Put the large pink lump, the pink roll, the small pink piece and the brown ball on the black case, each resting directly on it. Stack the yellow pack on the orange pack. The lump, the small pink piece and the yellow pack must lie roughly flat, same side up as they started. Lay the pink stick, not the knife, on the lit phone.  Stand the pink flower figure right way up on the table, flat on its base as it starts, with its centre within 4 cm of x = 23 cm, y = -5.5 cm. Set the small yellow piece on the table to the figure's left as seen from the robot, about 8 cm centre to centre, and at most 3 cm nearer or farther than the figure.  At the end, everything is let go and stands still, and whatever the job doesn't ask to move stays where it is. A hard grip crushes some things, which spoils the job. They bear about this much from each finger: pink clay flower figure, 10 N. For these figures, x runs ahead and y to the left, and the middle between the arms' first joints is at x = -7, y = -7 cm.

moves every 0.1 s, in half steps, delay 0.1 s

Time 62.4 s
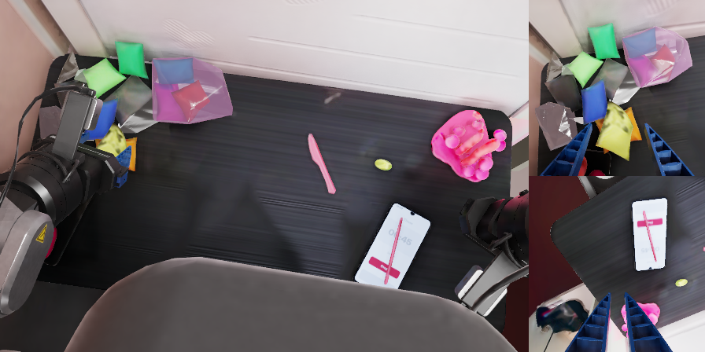C579 R574706268497600502418496557016e611604220 L441714306521577561595498469064e409650201

L503418445531498491500
L501452441519498493500
L501470457510498496500
L501484480
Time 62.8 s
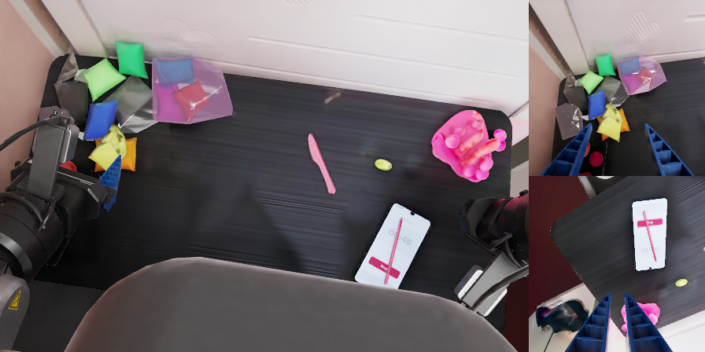C579 R574706268497600502418496557016e611604220 L442701297524565573595499470064e409643186

L498496490
hold
hold
hold
R504510524503506495540
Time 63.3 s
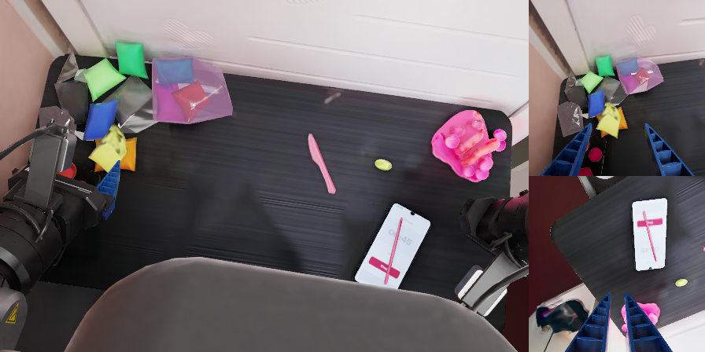C579 R574706268497600502418496557016e610606222 L442701296524564573595499470064e409641184

R508520549507512491540
R510538589517524481540
R517550617526536472540
R509552620526536472540
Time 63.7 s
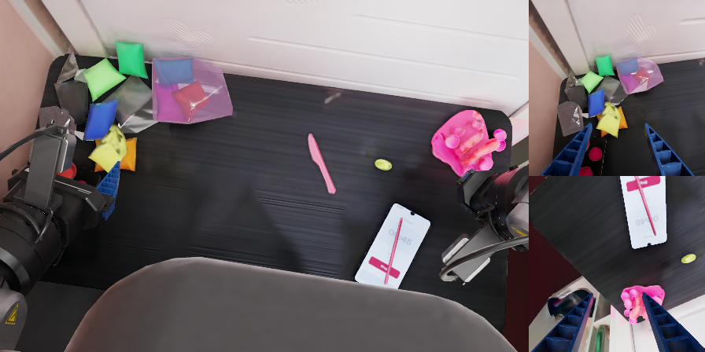C579 R578713285513598513430500571076e604614228 L442701296524564573595499470064e409641184

R509550616524532472525
R506538586517522481509
R501526557509512491500
R502512528503506495500
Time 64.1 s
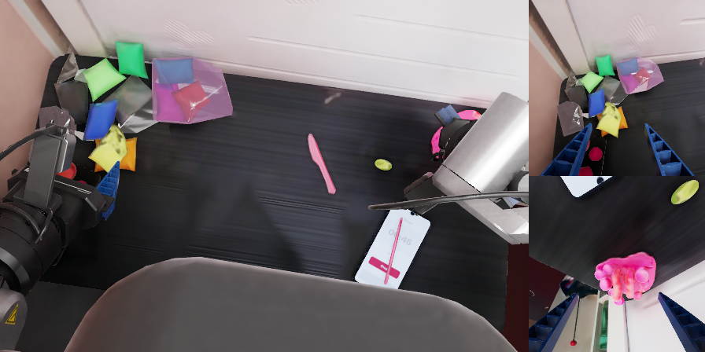C579 R580721303530593521443499582100e593626238 L442701296524564573595499470064e409641183

R498504511
hold
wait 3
R505518503
R509534509500498500500
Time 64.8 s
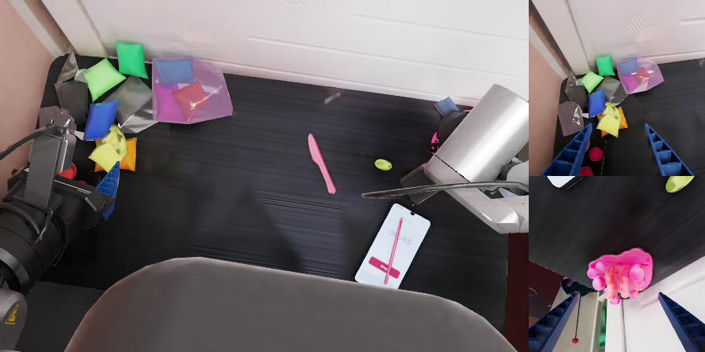C579 R580723305530593522443499582100e590628240 L442701296524564573595499470064e409641183

R511540506
R511536504
R509528503
R507522503
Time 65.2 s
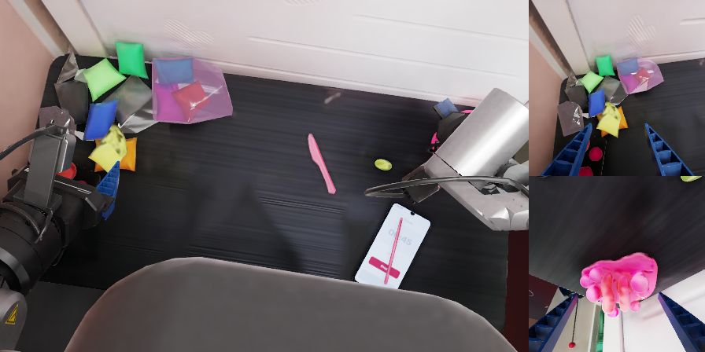C579 R582729306530593522443499582100e588630241 L442701296524564573595499470064e409641183

R504516501
R504514499
R502508500
hold
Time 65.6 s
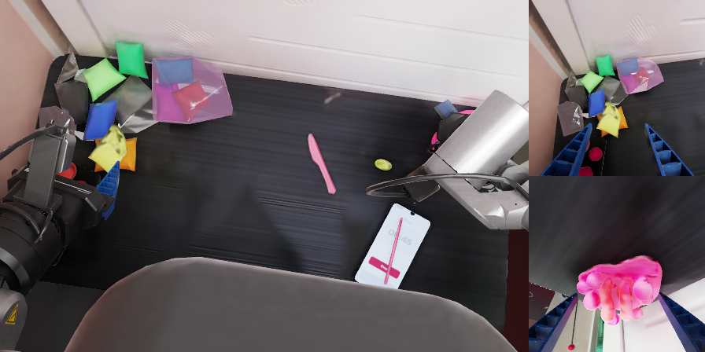C579 R583732307530593522443499582100e586631241 L442701296524564573595499470064e409641183

hold
hold
R500500500500498500495
R500500500500498500495
R500500498500500500494
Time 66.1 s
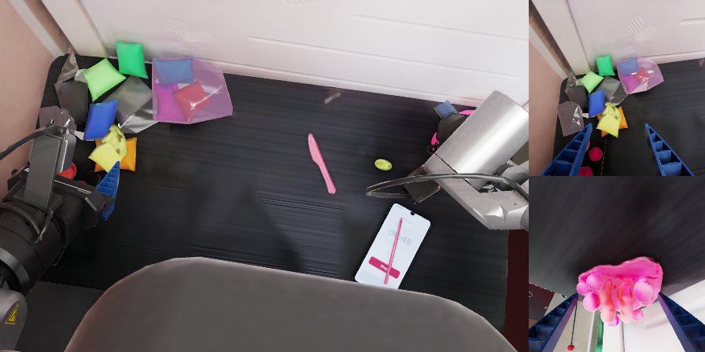C579 R583732307530593522442499582096e586631241 L442701296524564573595499470064e409641183

R500500498500500500494
R500500500500500500494
R502500500500500500494
R502500500500500500494
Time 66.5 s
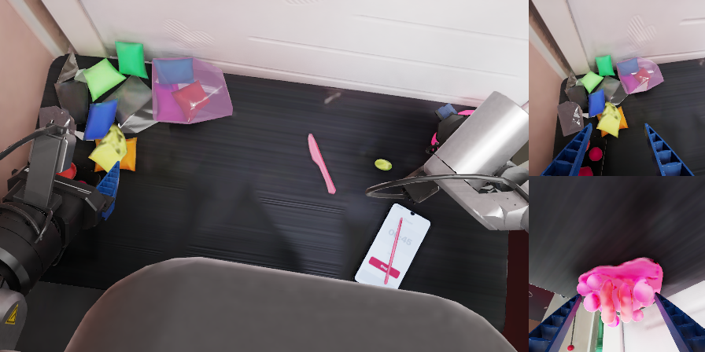C579 R583732307530593522442499582088e586632241 L442701296524564573595499470064e409641183

R500500500500500500494
R500500500500500500494
R500500500500500500494
R500500500500500500494
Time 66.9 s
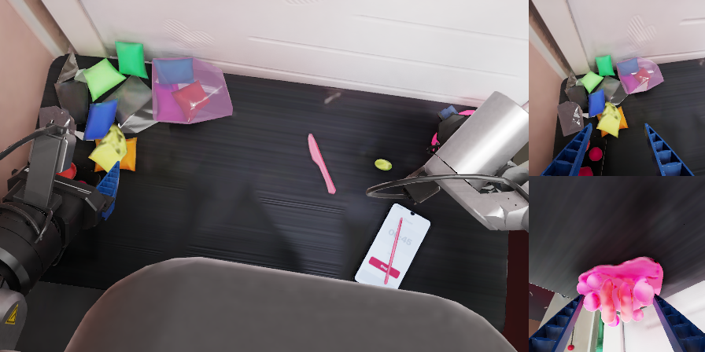C579 R583732307530593522442499582080e586631241 L442701296524564573595499470064e409641183

R500500500500500500495
hold
hold
hold
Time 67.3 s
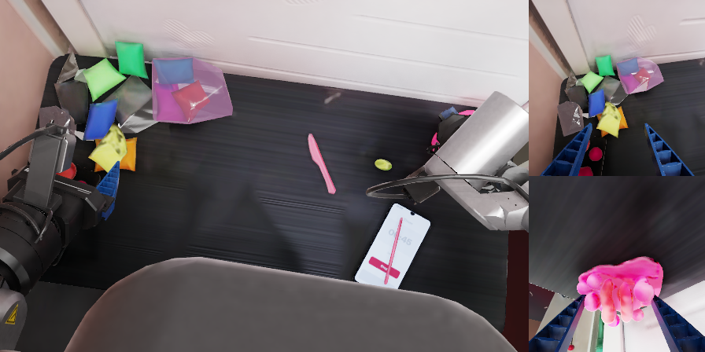C579 R583732307530593522442499582077e587631241 L442701296524564573595499470064e409641183

hold
R500490500
R500480500
R500462502
R499448504
R499452506
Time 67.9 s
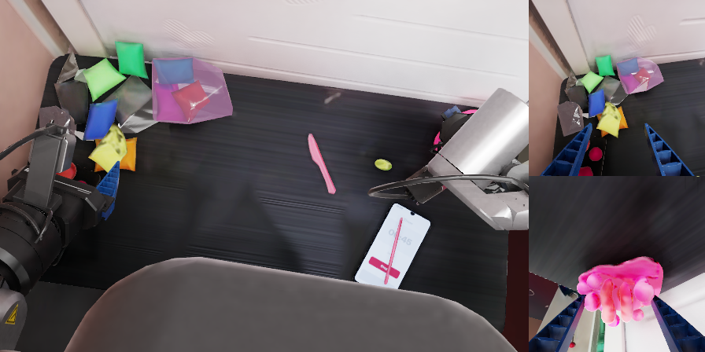C579 R583726306530593522442500582077e589629240 L442701296524564573595499470064e409641183

R499460504
R501478504
R501490504
hold
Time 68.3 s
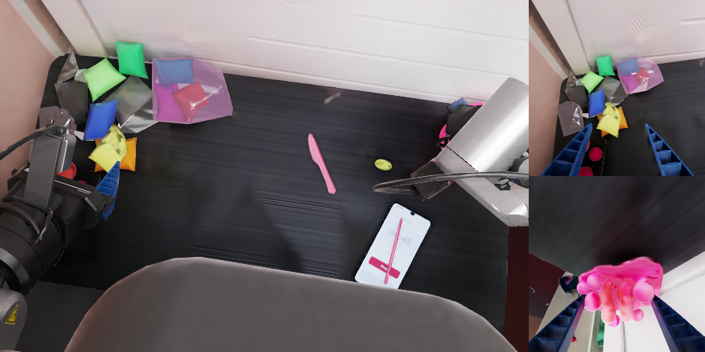C579 R583721306530593522442499582077e592626240 L442701296524564573595499470064e409641183

hold
R486498498500494500500
R471498495500490500500
R443500487500478500500
R420500479500468500500
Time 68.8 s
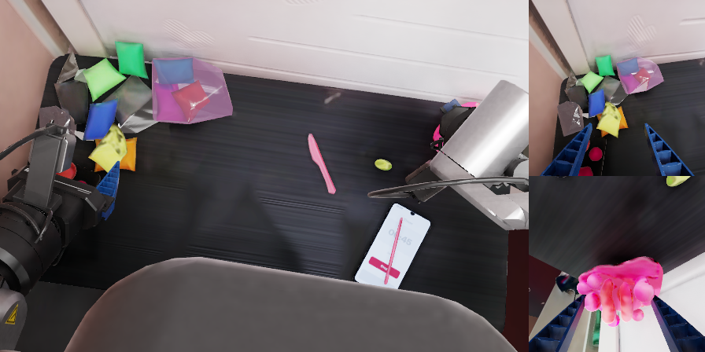C579 R578720306529592525436499577077e592627240 L442701296524564573595499470064e409641183

R392502471498452500500
R379502469498442500500
R379500467500438500500
R384498470500436502500
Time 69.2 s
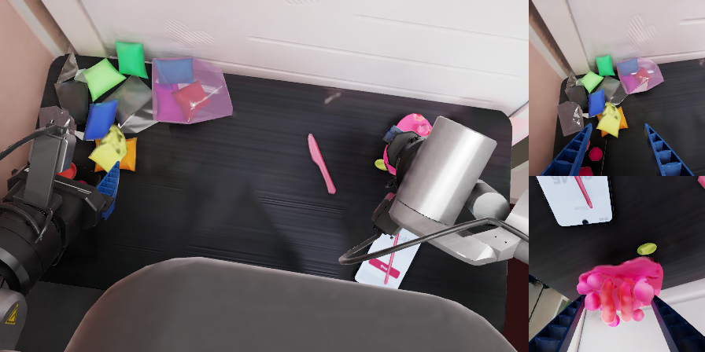C579 R555720300518593534412500547077e590628240 L442701296524564573595499470064e409641183

R388500470500436502500
R390498471500436500500
R388498470500436500500
R386496474500436502500
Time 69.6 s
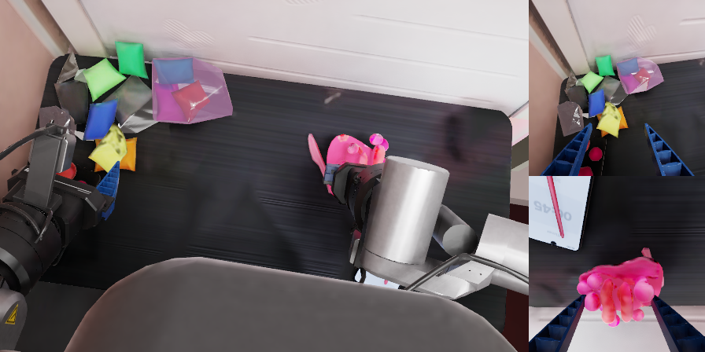C579 R533720294501593538400500502077e587629243 L442701296524564573595499470064e409641183

R380498471500438502500
R375498468500438500500
R386502470500448500500
R403506477500460500500
